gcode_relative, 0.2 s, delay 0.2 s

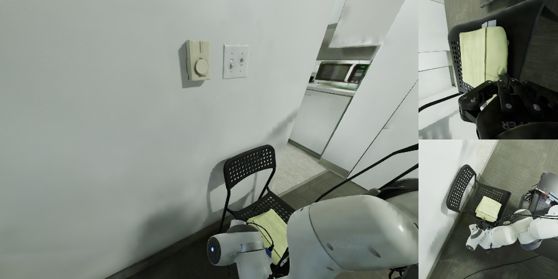R 494 204 -274, -2 -71 -70, 4 70 -71, 9. Camera 334 547 492, 76 -41 -51, -48 -88 -1

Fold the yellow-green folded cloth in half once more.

G91 G1 X0.0 Y0.0 Z0.0 A0.0 B0.0 C0.0 S0.4
